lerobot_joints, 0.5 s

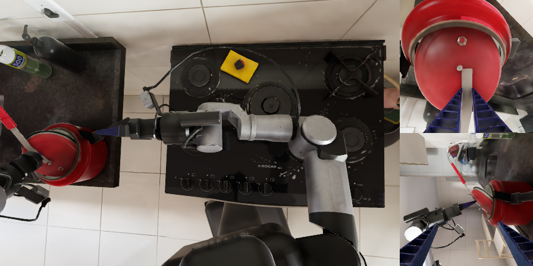R joints -70 -33 54 -96 -84 10 -19, 436 218 266, 34 94 -1, 4 -3 -100, 103. L joints -102 102 -86 -84 98 74 -113, 451 497 223, 34 14 -93, -25 97 5, 18. Camera 280 -100 896, 11 12 -99, -31 -94 -15
{"right_j1.pos": -70.1, "right_j2.pos": -33.1, "right_j3.pos": 54.0, "right_j4.pos": -95.8, "right_j5.pos": -83.9, "right_j6.pos": 10.4, "right_j7.pos": -19.2, "right_grip.pos": 100, "left_j1.pos": -102.3, "left_j2.pos": 101.9, "left_j3.pos": -85.8, "left_j4.pos": -84.4, "left_j5.pos": 98.3, "left_j6.pos": 73.8, "left_j7.pos": -113.4, "left_grip.pos": 17}

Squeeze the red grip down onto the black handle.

{"right_j1.pos": -70.1, "right_j2.pos": -33.1, "right_j3.pos": 54.1, "right_j4.pos": -95.8, "right_j5.pos": -83.9, "right_j6.pos": 10.4, "right_j7.pos": -19.2, "right_grip.pos": 100, "left_j1.pos": -101.1, "left_j2.pos": 102.9, "left_j3.pos": -86.5, "left_j4.pos": -86.2, "left_j5.pos": 98.4, "left_j6.pos": 71.6, "left_j7.pos": -113.4, "left_grip.pos": 0}
